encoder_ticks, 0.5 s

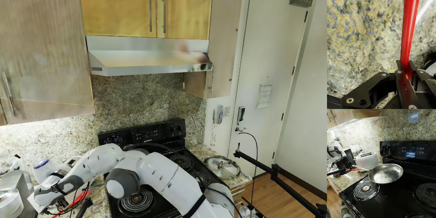R joints 48 59 3 -63 -15 122 112, 532 564 96, 15 -10 -98, 82 56 7, 13. Camera -326 309 903, 89 -34 -31, -36 -93 0
2590,2718,2079,1335,1874,3431,3323,13

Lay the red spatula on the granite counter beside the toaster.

2595,2793,2064,1375,1864,3487,3340,0
